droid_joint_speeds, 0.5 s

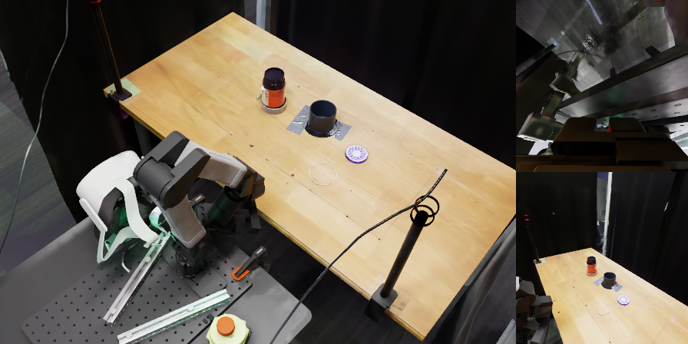R joints 3 80 28 -60 -16 32, 51 72 15, -37 26 -89, -54 -84 -2, 0. Camera -297 -553 1137, 43 45 -78, 73 -69 0

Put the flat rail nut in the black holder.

[-0.02, 0.00, 0.00, 0.00, 0.00, -0.01, 1.00]
